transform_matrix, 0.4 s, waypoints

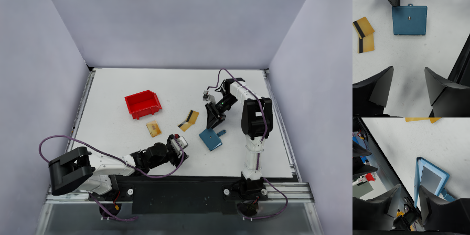R 305 -161 77, -35 66 -66, 35 -56 -75, 36. L 169 -24 93, 49 -79 -36, -85 -53 -1, 60. Camera -164 9 946, 51 0 -86, 0 -100 0
right matrix: 0.869 0.352 -0.348 0.305 0.493 -0.563 0.663 -0.161 0.038 -0.748 -0.663 0.077; gripper: 0.036
left matrix: 0.185 -0.850 0.494 0.169 -0.313 -0.527 -0.790 -0.024 0.932 -0.009 -0.363 0.093; gripper: 0.060

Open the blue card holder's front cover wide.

right matrix: 0.879 0.297 -0.372 0.263 0.476 -0.569 0.670 -0.098 -0.013 -0.767 -0.642 0.091
